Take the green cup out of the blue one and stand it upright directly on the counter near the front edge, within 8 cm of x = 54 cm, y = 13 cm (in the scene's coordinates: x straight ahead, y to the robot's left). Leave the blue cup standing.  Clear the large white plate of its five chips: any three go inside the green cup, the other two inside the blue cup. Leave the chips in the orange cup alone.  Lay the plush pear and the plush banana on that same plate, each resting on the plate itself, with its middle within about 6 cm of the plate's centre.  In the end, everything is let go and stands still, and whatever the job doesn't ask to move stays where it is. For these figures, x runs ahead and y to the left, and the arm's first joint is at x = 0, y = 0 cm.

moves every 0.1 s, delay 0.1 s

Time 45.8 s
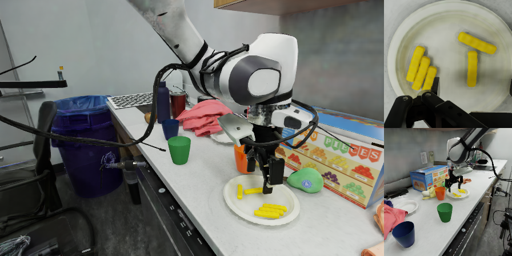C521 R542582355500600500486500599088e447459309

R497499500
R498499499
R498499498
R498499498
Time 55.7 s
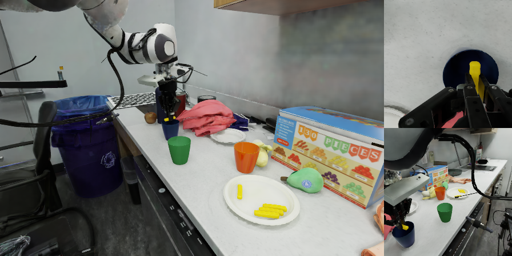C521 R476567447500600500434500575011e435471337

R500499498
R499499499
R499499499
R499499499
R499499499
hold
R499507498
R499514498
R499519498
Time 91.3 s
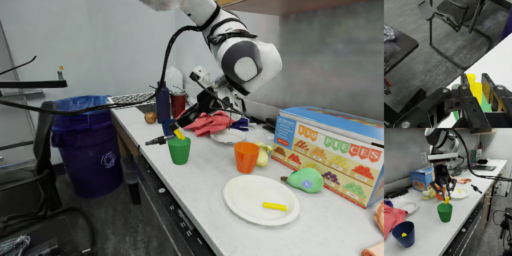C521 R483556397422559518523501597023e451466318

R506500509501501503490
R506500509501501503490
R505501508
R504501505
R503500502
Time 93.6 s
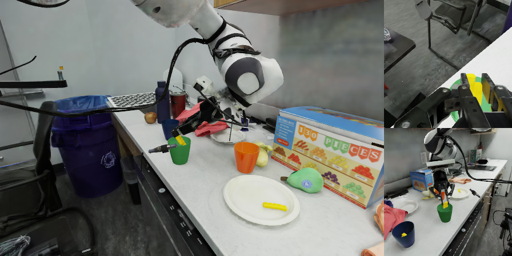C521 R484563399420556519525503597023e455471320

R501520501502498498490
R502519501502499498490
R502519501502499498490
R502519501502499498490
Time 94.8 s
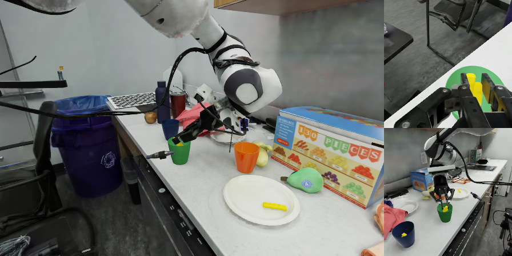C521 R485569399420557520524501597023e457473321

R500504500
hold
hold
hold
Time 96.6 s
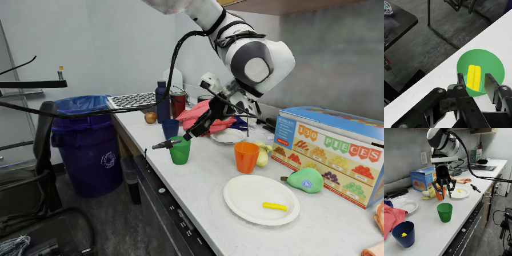C521 R495562392429568518523499597031e453467318

R528503467495501487500
R521501474497500490500
R522501473497500490500
R524502471497500489500
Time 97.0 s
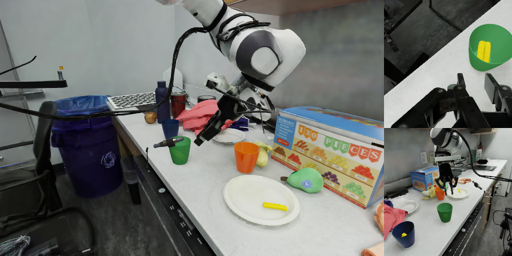C521 R504563383439577516524500597031e451465315

R529504467497500487500
R521503473498500490500
R521503472498500489500
R523504471497500488500
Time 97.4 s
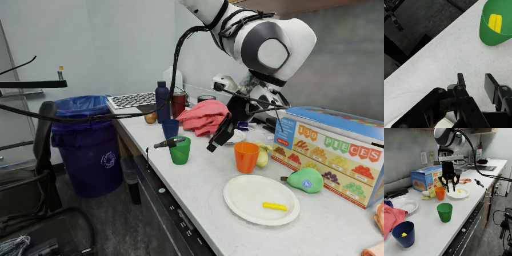C521 R513565376448585513525500597031e450463313

R528505467497500487500
R520503474498500490500
R521504473498500490500
R523506471497500489500
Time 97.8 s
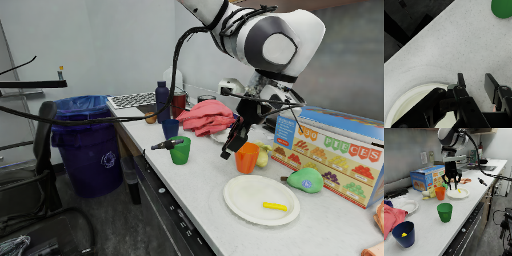C521 R522566368459591511525500597031e449461311

R528507467496500487500
R520505473497500490500
R520506473498500490500
R522507472498500489500
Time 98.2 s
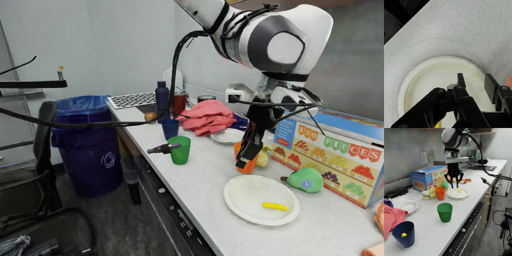C521 R531569360470595508526500597031e448460310

R527509468497500487500
R519507474497500491500
R519509474497499491500
R519510476497499490500
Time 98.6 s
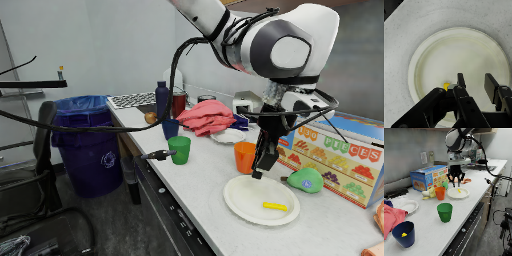C521 R539571352482598505527500596031e447459309

R520511476498499490500
R517511477498500491500
R511508482498500494500
R507509486499499495500
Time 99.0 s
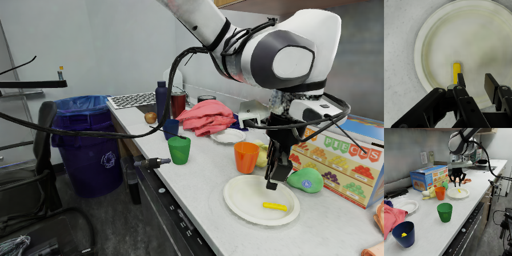C521 R545575346491600502527500596031e447459308

R505509489499499496500
R504510491499499497500
R503510491499500497500
R503509492
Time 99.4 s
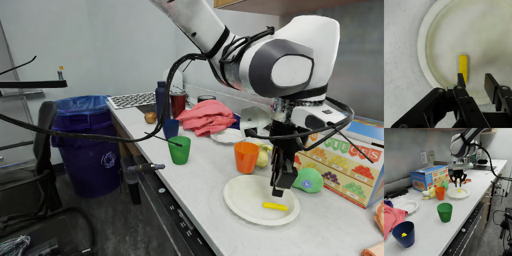C521 R548577343497600501527500596031e448459308

R503510492499500498500
R504510492
R504510493499499498500
R503508495
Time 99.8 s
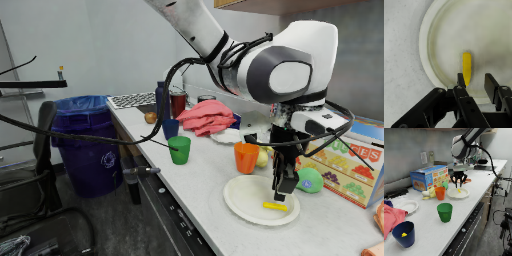C521 R549579342499600501527499596031e448459308

R502507496
R501505496
R501505497
R501504497
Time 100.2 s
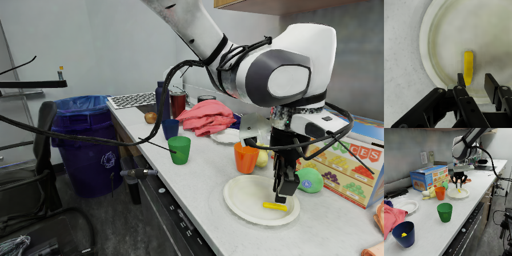C521 R549580341500600501527499596031e448459308

R501504497
R501503498
R501502500
hold
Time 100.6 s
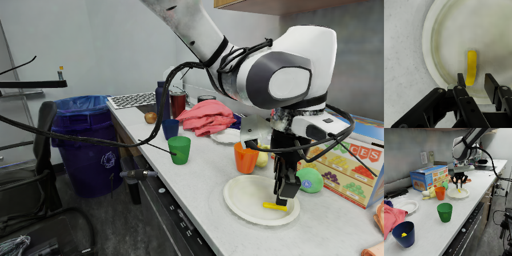C521 R549581340500600500526500597031e448460308

R500500502
hold
hold
hold
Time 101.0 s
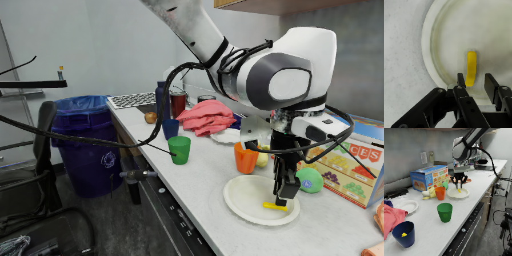C521 R549581340500600500526500597031e448460308

hold
R499504500500500500493
R497508501500500500493
R496511501500500500495
R496511500
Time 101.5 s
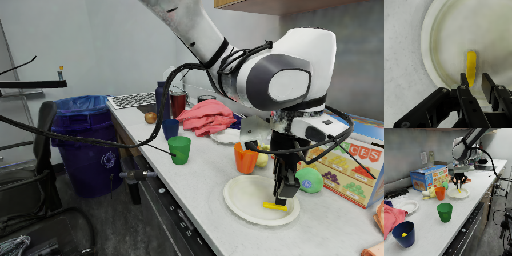C521 R549582341500600500526500597024e449460308

R496511500
R496510500
R496510500
R496511500
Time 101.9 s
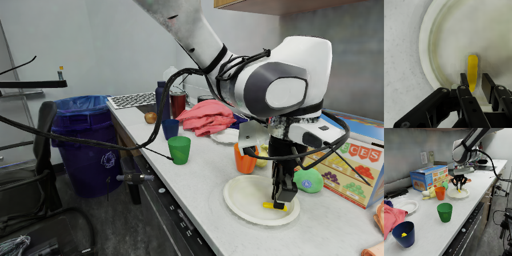C521 R549585341500600500525500597024e449461309

R496510500
R497507500
R497504500
R497502500
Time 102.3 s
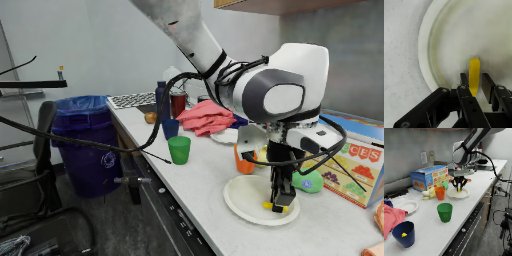C521 R548587341500600499525501597024e450461309

R497501501
R497501501
R497501501
R498500501
R498500501
R499499501
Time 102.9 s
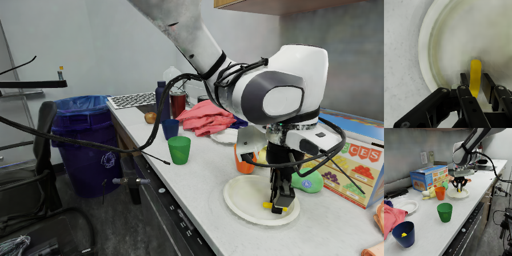C521 R548587340500600499525501597024e450461309

hold
hold
hold
hold
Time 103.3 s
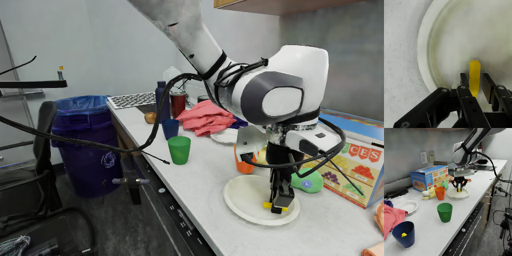C521 R548588341500600500526500597024e450461309

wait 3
R499499500500499500476
R499498500500499500476
R499498500500500500478
R499499500499500500488
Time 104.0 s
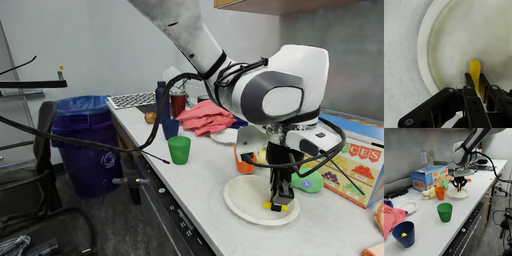C521 R548587341500600500525500597012e450461309

R499494500499500500489
R499489499499500500489
R494478503499498500489
R489468507499495501490
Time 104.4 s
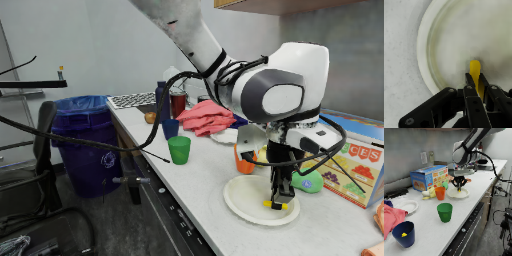C521 R548587341501600501525499597011e450461309

R479466515499492501490
R471468521498490501490
R465472525497490501490
R461479526497489501490
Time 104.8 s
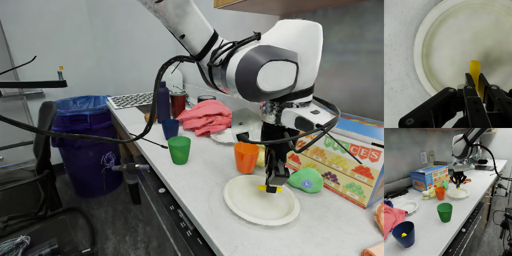C521 R544577347501600503519497598011e444457307

R461482526497490501490
R462485525497490500490
R462486525497490500490
R462486525496490500490
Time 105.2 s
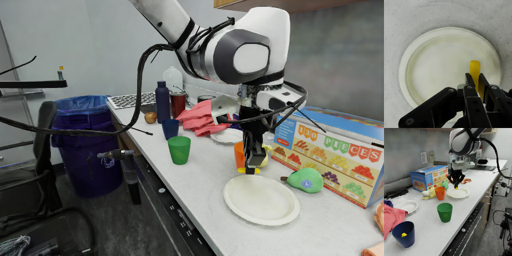C521 R534571357500600503508497600011e438454305

R462487525496491500490
R463487525496491500490
R463488525497491500490
R464489525497492499490
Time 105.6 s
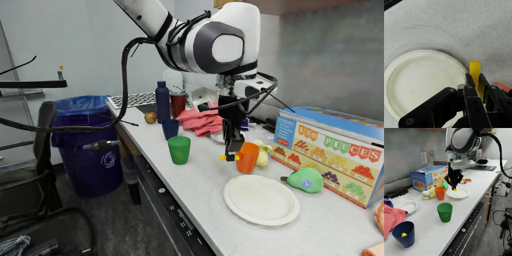C521 R523568367499600503496497600011e433452304

R464489525497492499490
R464490526496492499490
R464490526496492499490
R465491527496492499490
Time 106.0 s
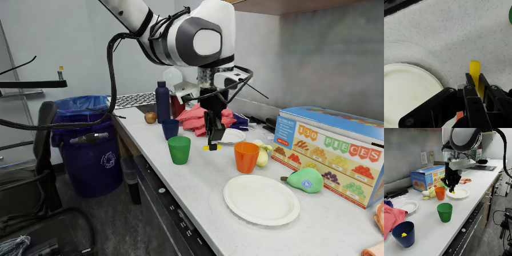C521 R512565377499600503485497599011e429450304

R465493527497492499490
R466493526497492499490
R467496525496493499490
R471498522496493499490
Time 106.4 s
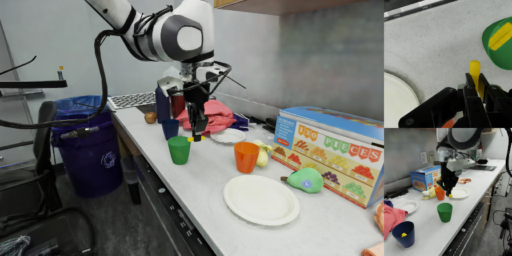C521 R501563387499600503474497597011e426450305

R475500519496495499490
R481500516497496499490
R487500511497498498490
R492503508497498498490
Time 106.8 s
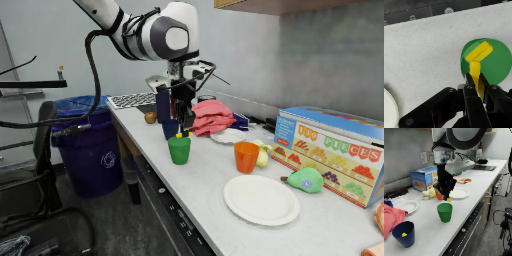C521 R492562394498600503467497594011e424450306

R495506507497499498490
R496508506497500498490
R497509506497500498490
R498511506497500498490
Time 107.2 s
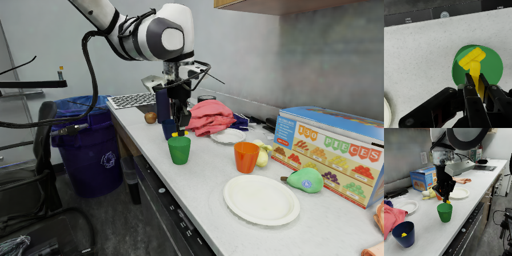C521 R489563396498600502464497593011e424450306

R499512507497500498490
R500512508498500498490
R502511508498501498490
R504509507498501498490
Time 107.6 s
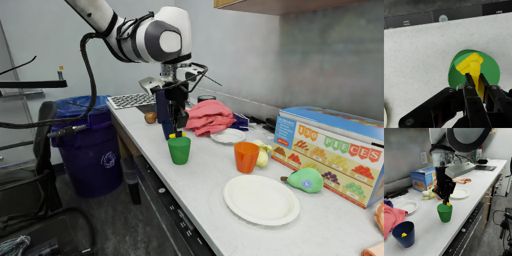C521 R487564397498600502463498593011e424450307

R505507505498501498490
R505506505498501498490
R506506505498501498490
R506505505498501498490
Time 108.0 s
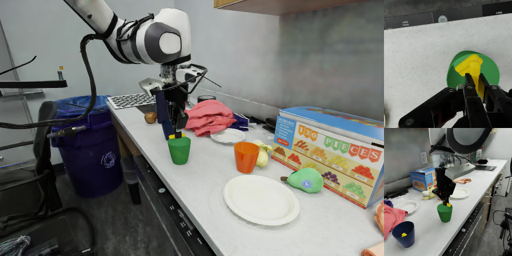C521 R487565397498600501462498593011e424450307

R505505506499502498490
R505503506
R504501505
R503499502
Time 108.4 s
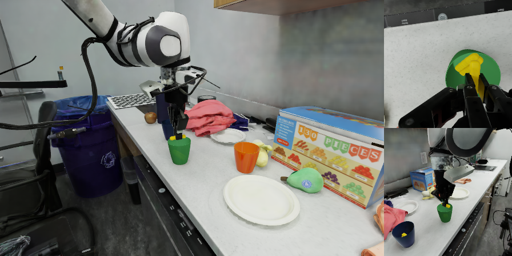C521 R488567398499600500463500593011e425451308

R503499501
R501499499
R500499498
R499499498
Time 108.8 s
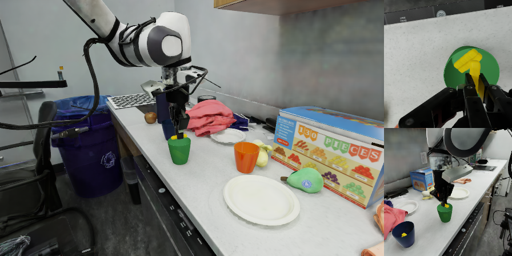C521 R489567399500600500464500593011e425451309

R499499498
R499499498
R499499498
R499499498
R498499498
R498499499
R498507499
R498513498
R499518498
R499518499
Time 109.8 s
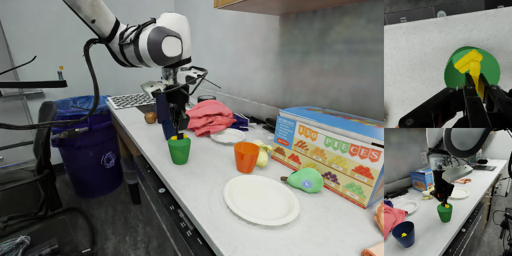C521 R489567398500600500464500593011e425451310

R500517500
R501516501
R501515501
R501515501
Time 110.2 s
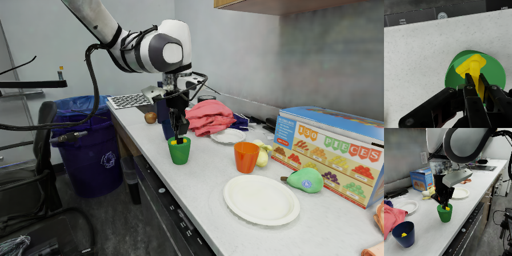C521 R488571398499600499464501593011e426452311

R500515501
R500514501
R500511501
R500508501
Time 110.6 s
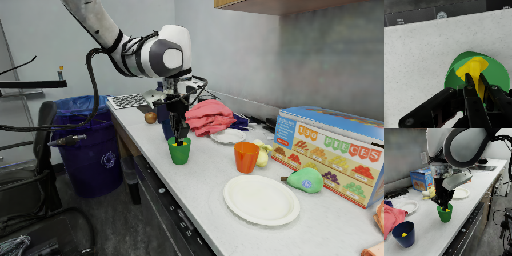C521 R488574398499600499464501593011e427452312

R501506501
R501505501
R500504500
R500503500
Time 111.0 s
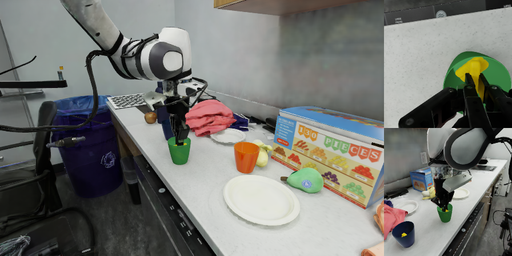C521 R488575398500600500464500593011e428453313

hold
hold
hold
hold
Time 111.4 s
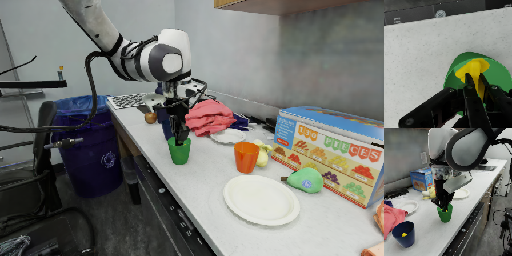C521 R488576398500600500464500593011e428453313

R500499500500500500514
R500499500500500500514
R500499500500500500514
R500499500500500500506
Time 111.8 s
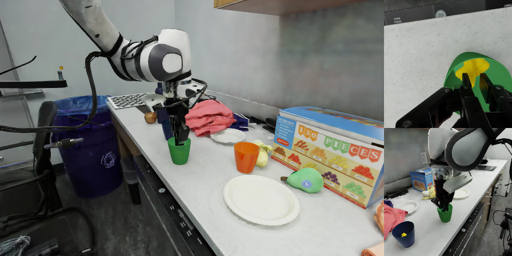C521 R488576398500600500464500593022e427453313

R500485500
R500471500
R514457499498495500500
R528447497496490501500
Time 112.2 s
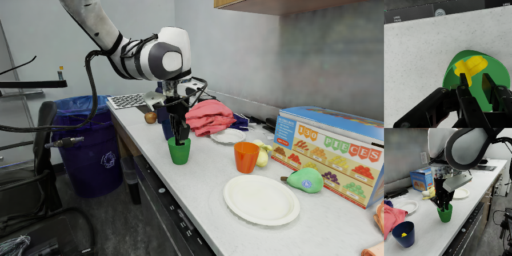C521 R489574399500600501463500593025e427452312

R541453496494488501500
R549464496494487501500
R550476496494488501500
R551487499493488501500
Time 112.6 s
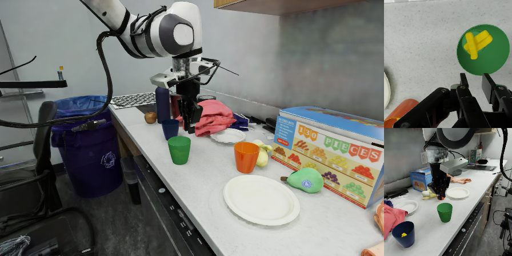C521 R497561398501600498456502590025e427452310

R552493501493487501500
R553495503493487502500
R554495504493487502500
R555495503493488501500
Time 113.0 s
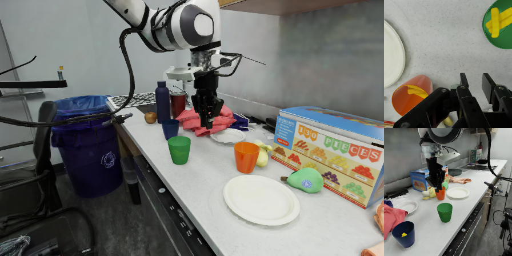C521 R511557396502600494446506584025e433455314

R555495503494488501500
R555496503494488501500
R555497503494487501500
R555497503494487501500
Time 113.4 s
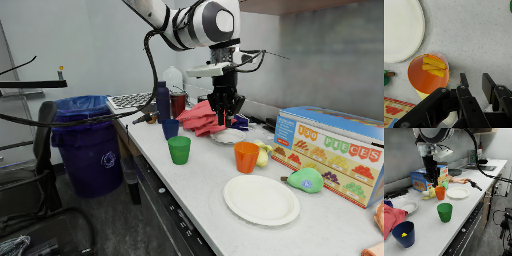C521 R525555396503599490438510578025e440461320

R554501503494488501500
R550503504494489501500
R544505504495490500500
R538505504495491500500
